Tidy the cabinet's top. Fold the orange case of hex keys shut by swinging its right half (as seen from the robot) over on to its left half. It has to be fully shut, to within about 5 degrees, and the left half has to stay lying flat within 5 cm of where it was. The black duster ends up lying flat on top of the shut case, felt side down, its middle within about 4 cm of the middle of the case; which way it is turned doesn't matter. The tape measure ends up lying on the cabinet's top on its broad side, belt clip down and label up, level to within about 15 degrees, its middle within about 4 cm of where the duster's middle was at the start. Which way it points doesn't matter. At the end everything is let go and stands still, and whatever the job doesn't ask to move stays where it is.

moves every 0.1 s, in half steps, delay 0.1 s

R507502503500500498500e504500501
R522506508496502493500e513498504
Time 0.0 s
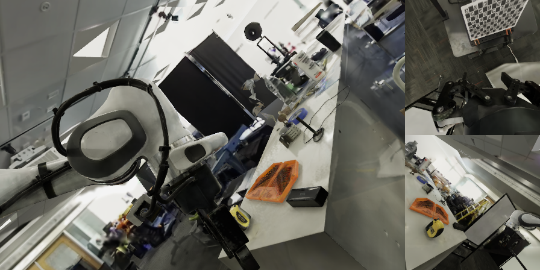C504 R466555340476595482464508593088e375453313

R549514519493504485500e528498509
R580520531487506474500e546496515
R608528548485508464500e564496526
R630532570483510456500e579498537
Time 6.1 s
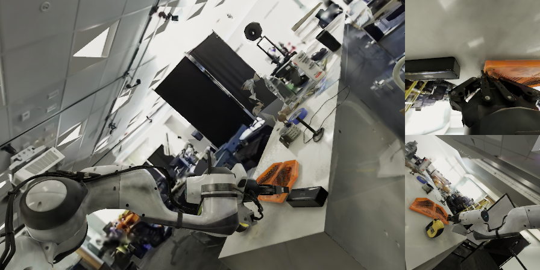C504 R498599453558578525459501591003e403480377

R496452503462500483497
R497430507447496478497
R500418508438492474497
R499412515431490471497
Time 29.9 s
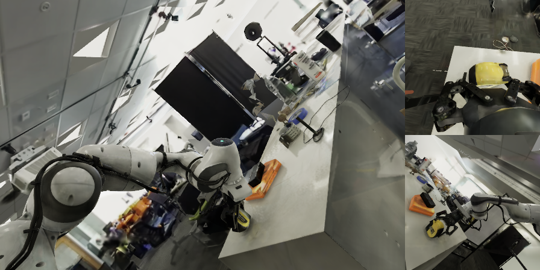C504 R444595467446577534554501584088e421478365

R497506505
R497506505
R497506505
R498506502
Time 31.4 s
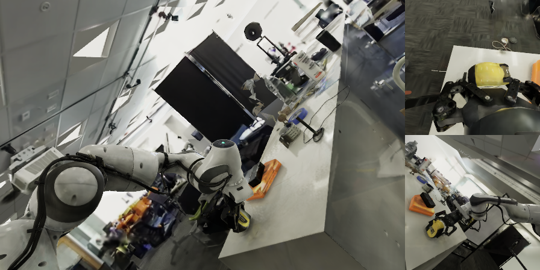C504 R444596468445576535553500584086e422479365

R500498500500500500460
R498498498498500500460
R501476496492500491460
R505452493487502484460
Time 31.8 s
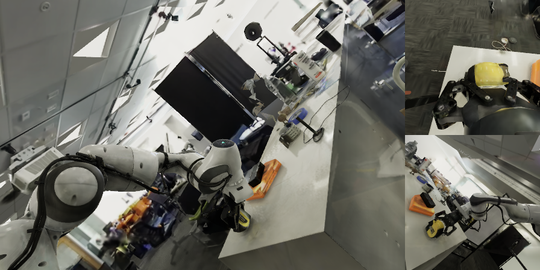C504 R444596468446576535554500584082e421478365

R523430481476504470490
R537412470469506459490
R554416454464506454490
R563430440463508450490
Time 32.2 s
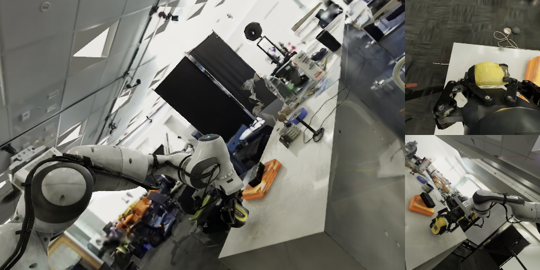C504 R448591466456586526554502584082e417475364

R575454428463510450490
R580474421463510450490
R582484420463510450490
R582486422465508450490
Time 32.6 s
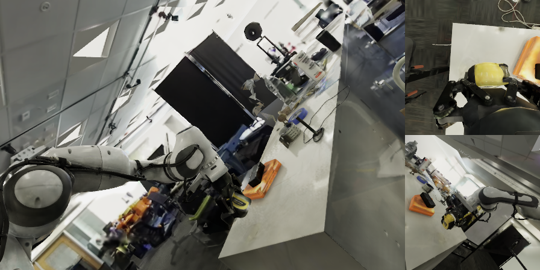C504 R461585456482598507557504582082e410470362

R581484427465508450490
R582482429465508450490
R580478431467508449490
R580478429465508450490
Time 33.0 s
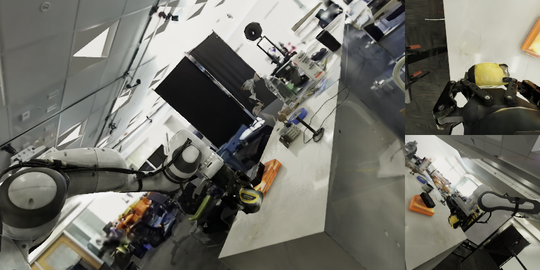C504 R473586446506599489560505580082e407470364

R582478429465508450490
R583480428463508450490
R586482430463508450490
R588482431463506450490
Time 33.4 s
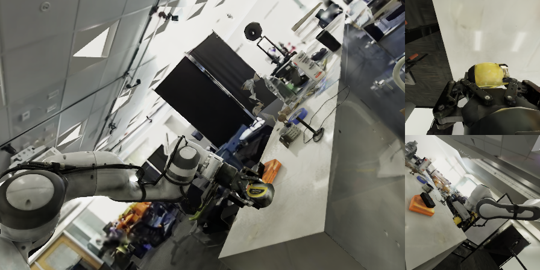C504 R483585437526593474563504577082e405470366

R592484432463506448490
R595484434463506448490
R587508444468506453490
R577530456471504459490
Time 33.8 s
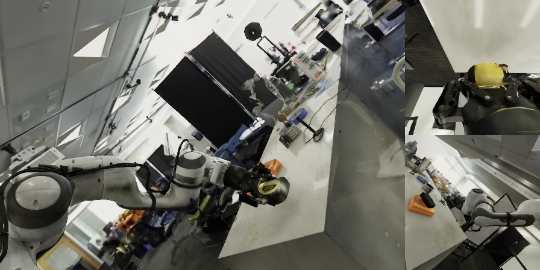C504 R495587425545579458566503575082e404474370

R556536476480502469490
R540532494487502478490
R529518511494500483490
R526504517497498486490
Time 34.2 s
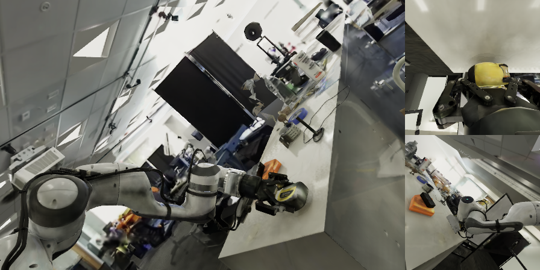C504 R500597419551569449568503573082e405480377

R526496517498496488490
R526492515498496490490
R525490513500496490490
R525490511500496490490
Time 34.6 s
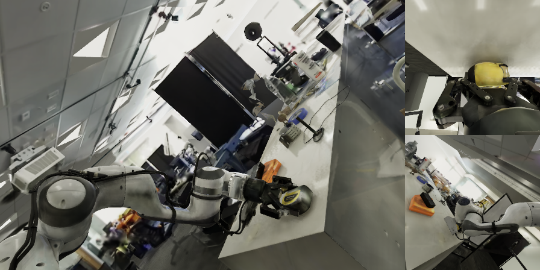C504 R501600420552569449568503573082e405483379

R523490512500496490490
R523492512500496490490
R523492512500496490490
R523492512498496490490
R522492510498496490490
R522492510498496490490
R520494510498498492490
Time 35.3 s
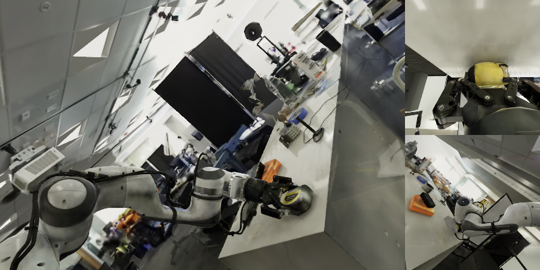C504 R501600420553568449568502573082e405483380

R514494507
R507494507
R503496504
R500496500
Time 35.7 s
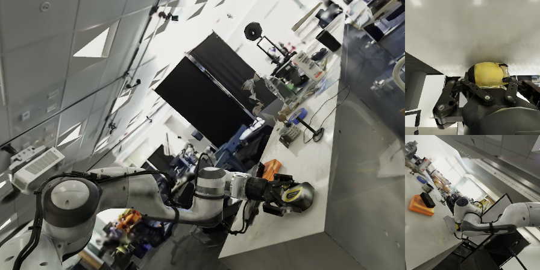C504 R504600421555566449567500574081e405485381

R498496498
R498496498
R497496496
R497496496
R497496496
R497496496
R497496496
R497496496
R497496496500500500514
R497496496500500500507
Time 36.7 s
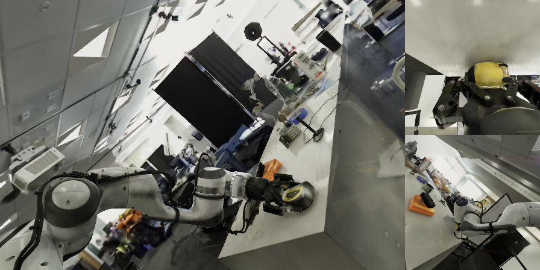C504 R504600421556566449567500574081e405485381

R489482504500500500507
R478468515
R464446524
R453430532
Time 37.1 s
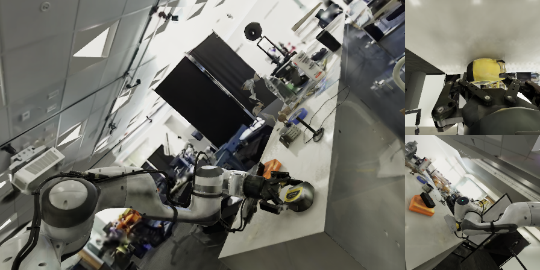C504 R503595423556565450567499574088e404483380

R455418529
R458412523499500506500
R466422515500500508500
R473432507500500508500
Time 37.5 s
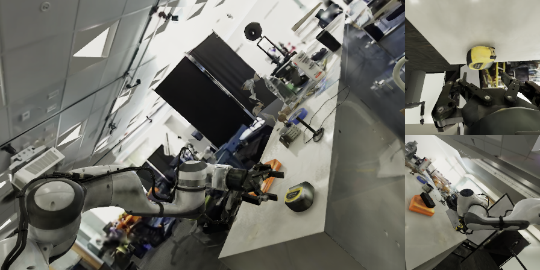C504 R498580428558564450567497574088e400478377

R476454505500500508500
R478470502500500508500
R482490502500500508500
R484504501500500508500
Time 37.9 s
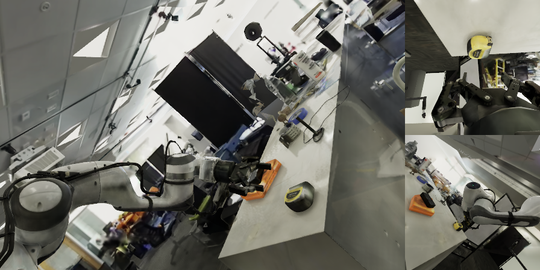C504 R497571429558564450567497574088e399474373

R485514499500500508500
R485516499498500509500
R485516499498500509500
R488516500499500506500
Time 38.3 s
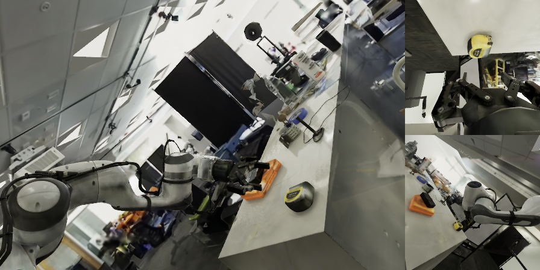C504 R496571429557565450567499574088e398474373

R492512502
R494510501
R498508498
R500506498
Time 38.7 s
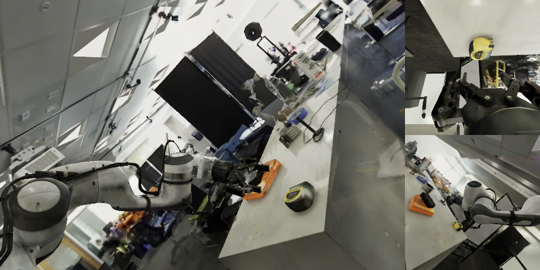C504 R495572429556566450567500574088e398474373

R502504498
hold
hold
hold
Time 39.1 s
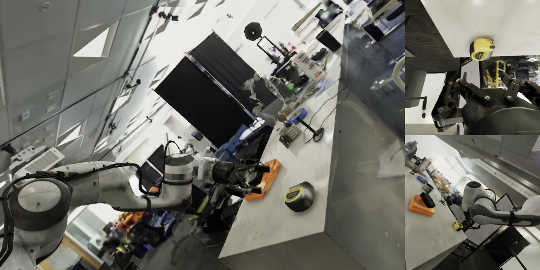C504 R495573429556566450567500574088e398474373

hold
hold
hold
hold
